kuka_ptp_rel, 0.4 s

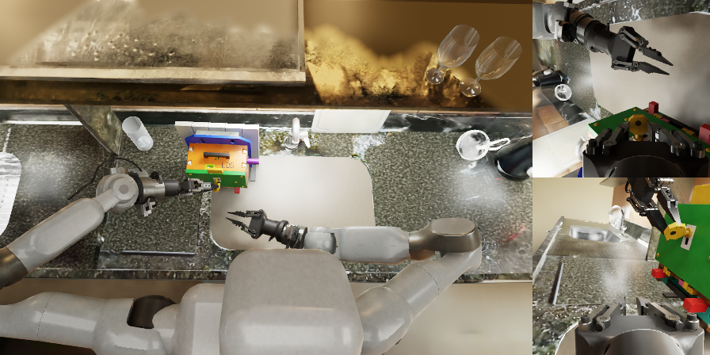R joints 1 35 -86 120 39 13 13, 319 100 80, 31 92 -26, 95 -27 17, 18. L joints -92 -17 142 -122 32 -32 0, 380 143 184, 22 -75 -62, 1 64 -77, 27. Camera 50 -5 1217, 33 -1 -94, 1 -100 1

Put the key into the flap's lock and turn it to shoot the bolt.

R: GRIP(18.5)
L: PTP_REL {A1 -0.86, A2 -15.74, A3 -4.70, A4 -4.40, A5 -10.78, A6 6.56, A7 11.71}
L: GRIP(14.9)
